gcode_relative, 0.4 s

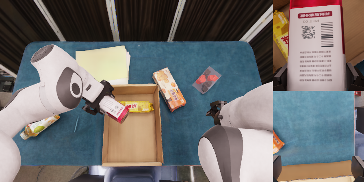R 330 -253 311, -2 -1 -100, -100 0 2, 85. L 413 122 204, -15 -39 -91, -87 49 -6, 61. Camera 248 -4 876, 33 1 -94, 7 -100 1

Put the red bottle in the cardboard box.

T2 G91 G1 X-15.6 Y-25.8 Z-3.5 A1.3 B1.9 C10.0 S45.1
